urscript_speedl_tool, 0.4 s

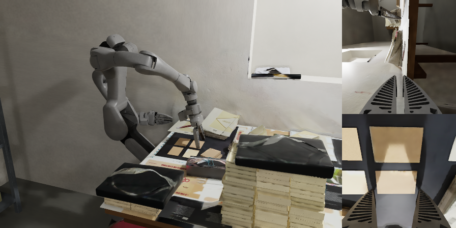R 175 788 1675, 23 97 -8, 34 0 94, 111. L -3 782 2029, 99 1 -15, -1 100 0, 17. Camera 806, 0 34 94, 100 0 0

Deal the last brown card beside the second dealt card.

speedl(in_tool([-0.013, 0.000, -0.054, 0.00, 0.00, 0.00]), a=5) # right
rq_move(12) # right
speedl(in_tool([0.000, 0.000, 0.000, 0.00, 0.00, 0.00]), a=5) # left
rq_move(218) # left
